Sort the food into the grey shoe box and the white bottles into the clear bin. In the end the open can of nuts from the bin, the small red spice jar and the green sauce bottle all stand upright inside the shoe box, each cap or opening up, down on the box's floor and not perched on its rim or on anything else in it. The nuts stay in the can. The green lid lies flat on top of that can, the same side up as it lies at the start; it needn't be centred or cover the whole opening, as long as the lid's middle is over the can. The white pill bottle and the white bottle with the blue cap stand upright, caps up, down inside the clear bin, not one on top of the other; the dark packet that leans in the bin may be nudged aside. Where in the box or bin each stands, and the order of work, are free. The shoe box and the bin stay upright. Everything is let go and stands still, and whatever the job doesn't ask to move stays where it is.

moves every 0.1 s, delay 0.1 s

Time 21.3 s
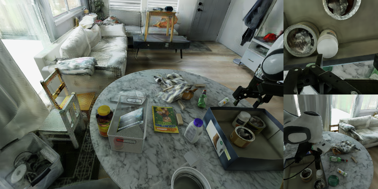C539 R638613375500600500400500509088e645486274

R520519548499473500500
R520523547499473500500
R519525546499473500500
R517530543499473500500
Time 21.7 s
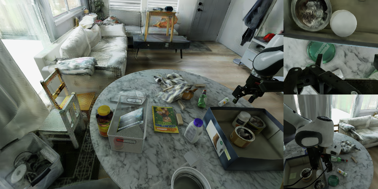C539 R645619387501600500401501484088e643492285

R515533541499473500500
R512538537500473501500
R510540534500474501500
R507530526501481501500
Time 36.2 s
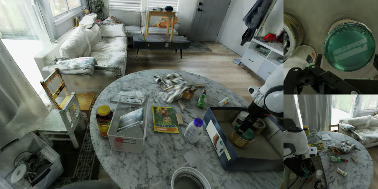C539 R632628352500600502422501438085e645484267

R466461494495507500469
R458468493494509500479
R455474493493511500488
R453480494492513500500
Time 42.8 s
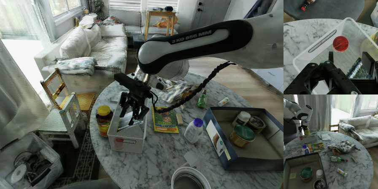C539 R492613342465586463429501570054e602518294

R487543488
R487544492503501500500
R488540495503501501500
R490532498503501501500
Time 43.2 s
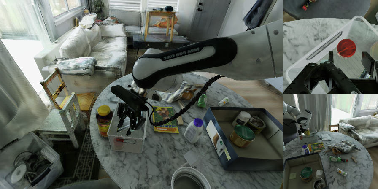C539 R489626337466586462428503570054e599523294

R491525500503501501500
R491520501503501501500
R490516502503502502500
R490512502503502502500
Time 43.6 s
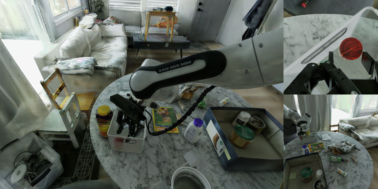C539 R489633336466586461428503570054e597526295

R490511502503501502500
R491510502503501501500
R491510503503501501500
R491511503503501501500
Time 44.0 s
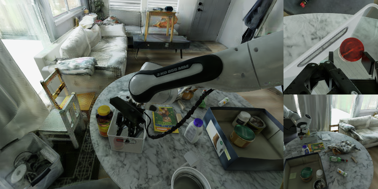C539 R488635336466586462428503570054e596528296

R492512502503501501500
R492513501503501501500
R493512500503501501500
R493510500
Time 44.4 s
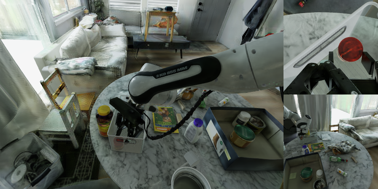C539 R487637336466586462428502570054e596528296

R493507501503501501500
R493503503503501501500
R494502504503501501500
R494501503503501501500
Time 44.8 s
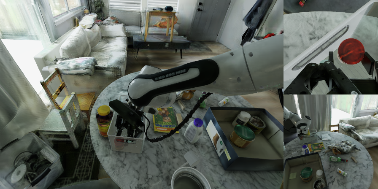C539 R487638336465586462429502570054e595529296

R495502503502501500460
R497502502502501500460
R499502502501501500460
R500502502501501499460
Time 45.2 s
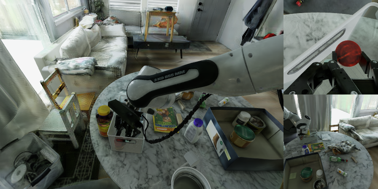C539 R485638336464586464429500570043e595529295

R501502502500501499460
R501502502500501499460
R502502501
R502502501
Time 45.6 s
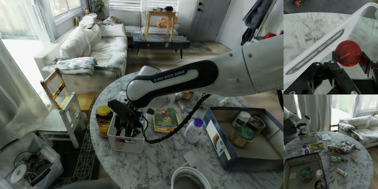C539 R485638336464586464429500570043e595529295

R501502501
R501502501
R501502500
R501502500
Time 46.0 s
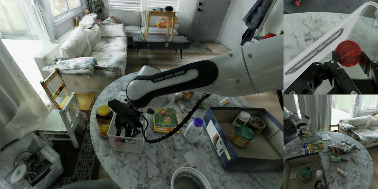C539 R485638336464586464430500571043e595529295

R501502500
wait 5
R502495501
R504489502
R507470505
R510451507
R514430508
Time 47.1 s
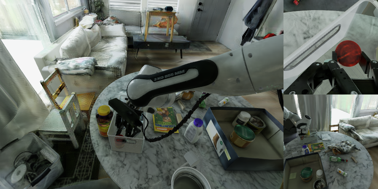C539 R486636339464587466430499572043e596528295

R518415507
R517430502
R524438500498497499490
R529446497499496498490
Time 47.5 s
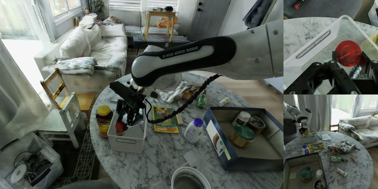C539 R487617343463586466430498572043e599521293

R540456495499494498490
R549461492499493498490
R558468489499489498490
R563472487499486498490
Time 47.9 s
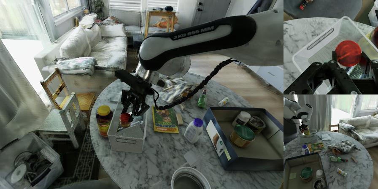C539 R495608345464586464428499570043e604514292

R564475485500485499490
R564478484500484499490
R565480482500483499490
R564482481500483499490
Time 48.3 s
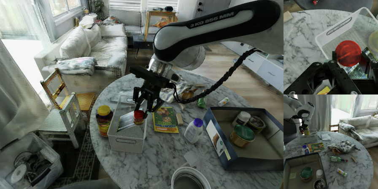C539 R510604345469586460420500561043e611508291

R564483481500483499490
R565484481501483499490
R564484481501483499490
R564485481501483499490
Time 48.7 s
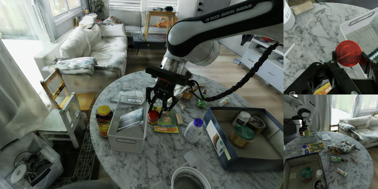C539 R525602344475586456413500550043e616502289

R564486481501483499490
R564487481500483499490
R564488481500483499490
R564488481500483500490
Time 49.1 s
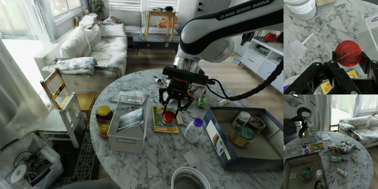C539 R540602342481586453407500538043e621498287

R562489481501483500490
R562490481501482500490
R562490480501482500490
R561490480500483499490
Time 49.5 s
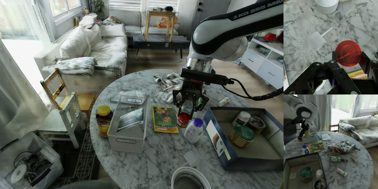C539 R555602341487586451403500525043e626495284

R562491480500483499490
R562492481500483500490
R561492481500483500490
R561493481500483500490
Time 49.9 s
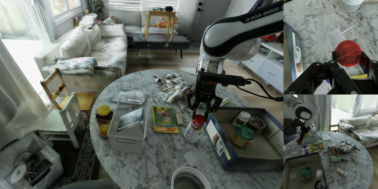C539 R570602340494586450401500512043e630492281

R561494481500483500490
R559494480500483500490
R559495480500483500490
R559495480500482500490
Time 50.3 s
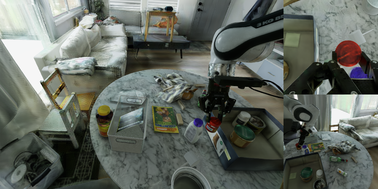C539 R585604338501586449400500498043e633489278

R559495481500483499490
R558496481500483499490
R558497481501483500490
R557498482501483500490
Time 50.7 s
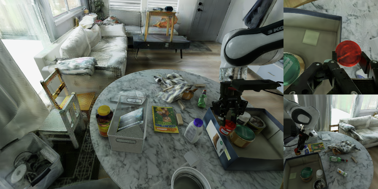C539 R599606336508586450401500485043e636488275

R557500483501483500490
R556502484502483501490
R554504486502483501490
R553507486502483501490
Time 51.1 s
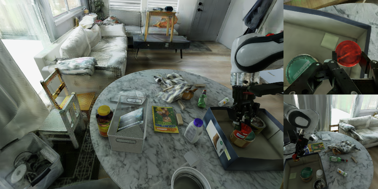C539 R614608334515585450404500472043e639486272

R553508486502483501490
R552509487502483501490
R551511487502483501490
R550513487503483501490
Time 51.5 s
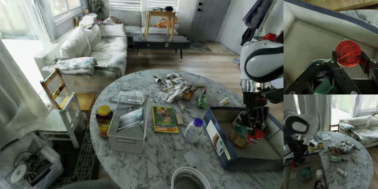C539 R629613333521585452409500459043e641485271

R548514488503483501490
R546517488502483501490
R544519488502484501490
R538525489502486501490
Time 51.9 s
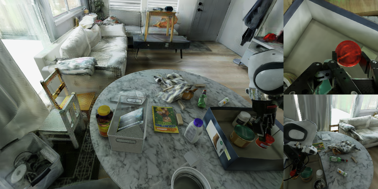C539 R642619331527586456415500448043e643485270

R532527490502489501490
R522522491501491501490
R515522494500492501490
R509521496500493501490
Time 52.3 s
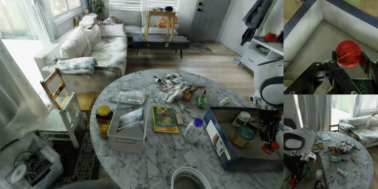C539 R649627329529586458418500443043e644485272

R507520497500494501490
R506514497500495500490
R506512497501495500490
R506509498501495500490
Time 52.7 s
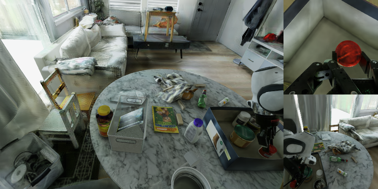C539 R649633329529586458419500442043e643487276

R505509498501496500490
R505508498501496500490
R505508497501497500490
R505508497501497500490
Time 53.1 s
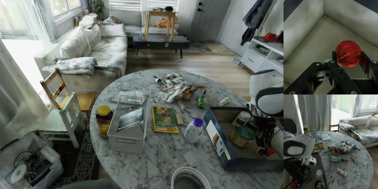C539 R649636329530586459419500441043e642488278

R505507497501497500490
R505504498501497500490
R505501498501497500490
R504499498501497500490
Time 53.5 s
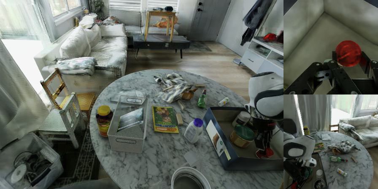C539 R649638329529586459419500441043e642489280

R504498498501497500490
R504498498501497500490
R504498498501497500490
R503498498501497500490
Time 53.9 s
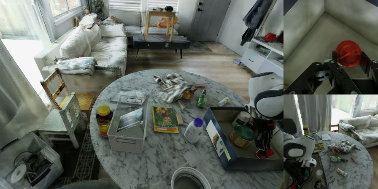C539 R650638329530586459419500441043e642489280

R501498497
R499497497
R499497497
R499497497
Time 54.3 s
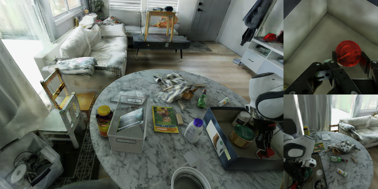C539 R650638329531586460421500439043e642489280

R500497499
R500498500
hold
hold
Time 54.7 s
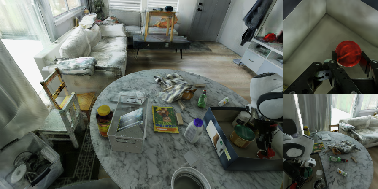C539 R650637328531587460421500439043e643488279

hold
hold
hold
R500500500500500500517
R500500500500500500517
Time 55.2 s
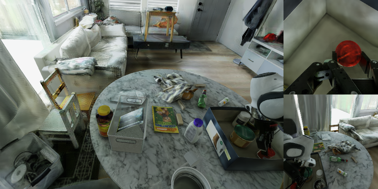C539 R650637328531587460421500439043e643488278

R500500500500500500517
R500500500500500500511
hold
hold
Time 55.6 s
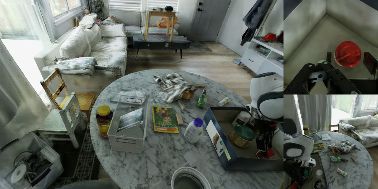C539 R650637328531587460421500439060e643488278

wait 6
R499494502
R498488503
R496478505
R495469506
R494461513502505501512
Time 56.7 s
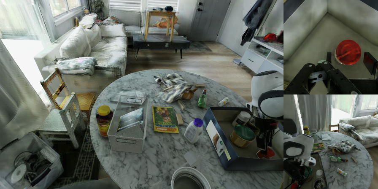C539 R650634330531587462421501439060e643487276

R492457521506511503512
R491459528510516505509
R492462532512521506500
R493467534512523506500
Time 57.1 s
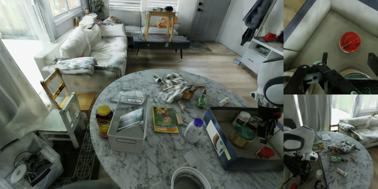C539 R649623338524592469415504447072e646484269

R492471537513524507500
R491475541514524507500
R491479544515524507500
R491482545515524507500
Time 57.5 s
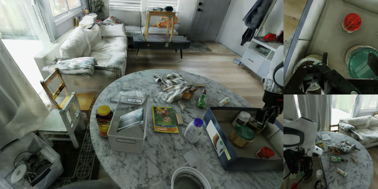C539 R648614350513597480406506467072e648483264

R492485542513522507500
R493489533510518506500
R493493529508515505500
R493495526507514505500
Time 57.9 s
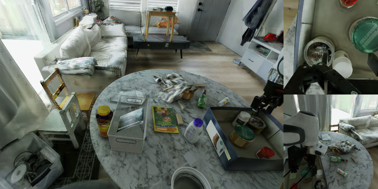C539 R648610360506599491401504483072e648483264

R493497524506513505500
R494498522505511504500
R494500519504510504500
R494501516502508503500
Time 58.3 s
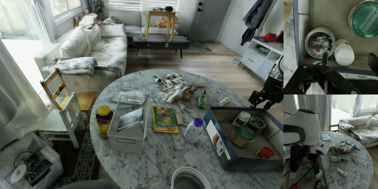C539 R647608365503600498400503492072e649483264

R494505515501507503500
R495507515501506503500
R495510515500506502500
R496512515500505502500
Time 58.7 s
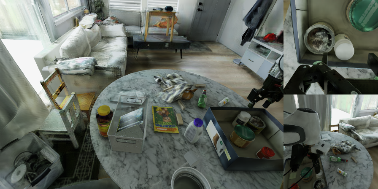C539 R647608367502600500400502495072e649483264

R496511513499505502500
R495510511499504502500
R496508510499504502500
R495507509499504502500
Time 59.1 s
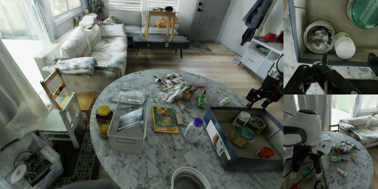C539 R647609369502600501400502496072e648483266

R495506508499504502500
R495506508499503502500
R496506507499503501500
R497505505
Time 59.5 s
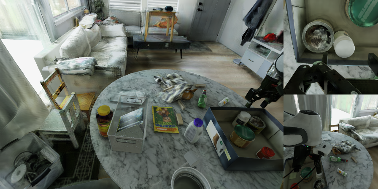C539 R647610370500600500400500499072e648484267

R498503503
R498501501
R498499499
R498498498
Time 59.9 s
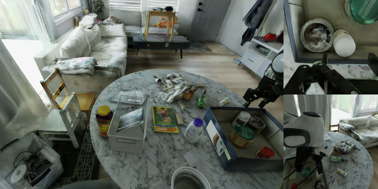C539 R646611371500600500400500500072e648484269

R499498498
R500498498
R500498498
R501498498
R501498498
R501498498
R500498498
R500498498
R500499498
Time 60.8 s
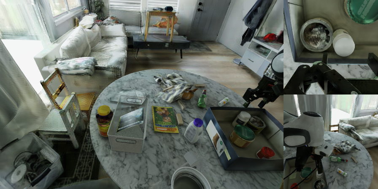C539 R646611371500600500400500500072e648484269

R500499497
R500500497
R500500497
R500501497
R501501497
R501500498
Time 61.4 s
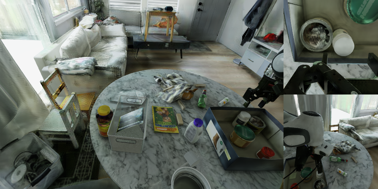C539 R646611371500600500400500500072e648484269

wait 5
R499513501
R498523503
R498524504
R498529507
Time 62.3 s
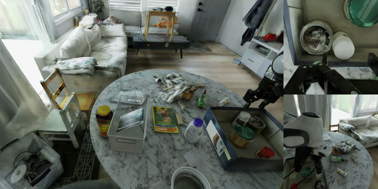C539 R646613369500600499400500500072e648484270

R498530509
R498529509
R498524509
R498521509
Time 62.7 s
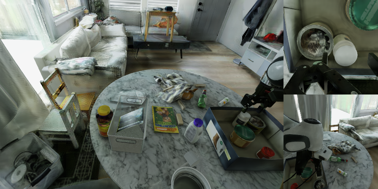C539 R646619369501600498400501500072e647485273

R498518509
R497517509
R497517509
R497518509
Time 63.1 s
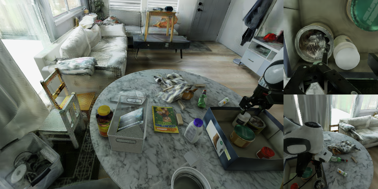C539 R646622369501600498400501500072e646486275

R498518508
R498516508
R498513508
R497511508
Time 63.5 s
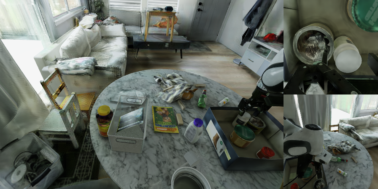C539 R646625369501600498400501501072e646487277

R497509508
R497508508
R497508508502499502460
R497508508502499502460
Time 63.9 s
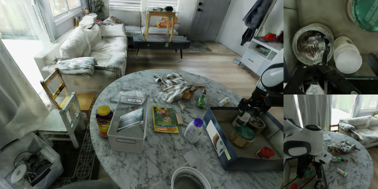C539 R646625370501600499400501501068e646487278

R498508507501499501460
R499506505500499500460
R499503504500499500460
R500502503500499500460
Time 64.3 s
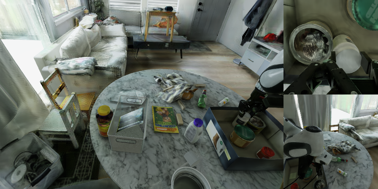C539 R646627371500600499400500500047e646488279

R500502503500500500460
R500502503500500500460
R500502503
R500502503
R500502503
R500502503
R500502503
R500502503
R500502502
R500502502
R500502502
R500502502
R500502502
R500502502
R499497499
R498493495
R496474492
R494454488
R493432483
